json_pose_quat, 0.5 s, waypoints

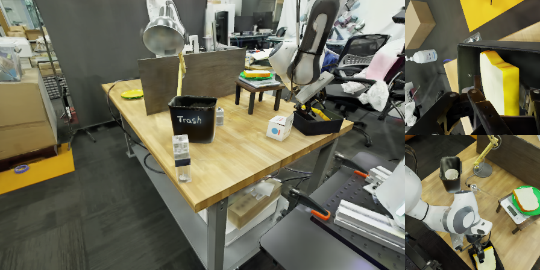R 384 -307 98, -36 -57 -74, 35 65 -68, 44. Camera 24 571 445, 71 -51 -49, -59 -81 -2
{"arm": {"position": [0.384, -0.307, 0.098], "rotation": [0.112, -0.236, -0.902, 0.345], "gripper": 0.044}}

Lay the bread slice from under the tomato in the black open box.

{"arm": {"position": [0.384, -0.299, 0.084], "rotation": [0.056, -0.224, -0.945, 0.233], "gripper": 0.060}}
